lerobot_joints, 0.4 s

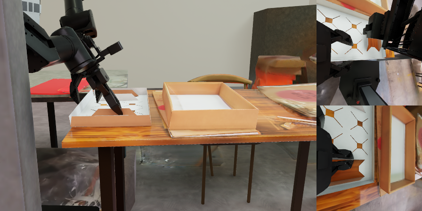R joints -27 -4 80 -92 -80 15 -82, 304 140 17, 50 5 -86, 11 -99 0, 2. L joints 21 90 -42 -136 12 20 -4, 175 207 32, 21 -48 -85, -98 -10 -19, 61. Camera 480 -831 292, -4 97 -25, 100 5 0
{"right_j1.pos": -26.8, "right_j2.pos": -3.8, "right_j3.pos": 79.6, "right_j4.pos": -92.3, "right_j5.pos": -80.4, "right_j6.pos": 15.2, "right_j7.pos": -82.3, "right_grip.pos": 2, "left_j1.pos": 20.9, "left_j2.pos": 89.5, "left_j3.pos": -41.6, "left_j4.pos": -136.4, "left_j5.pos": 11.9, "left_j6.pos": 19.7, "left_j7.pos": -3.8, "left_grip.pos": 66}

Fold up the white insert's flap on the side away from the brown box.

{"right_j1.pos": -26.8, "right_j2.pos": -3.8, "right_j3.pos": 79.8, "right_j4.pos": -92.4, "right_j5.pos": -80.6, "right_j6.pos": 15.0, "right_j7.pos": -82.4, "right_grip.pos": 0, "left_j1.pos": 20.6, "left_j2.pos": 95.5, "left_j3.pos": -41.7, "left_j4.pos": -140.7, "left_j5.pos": 16.2, "left_j6.pos": 19.4, "left_j7.pos": 0.6, "left_grip.pos": 65}
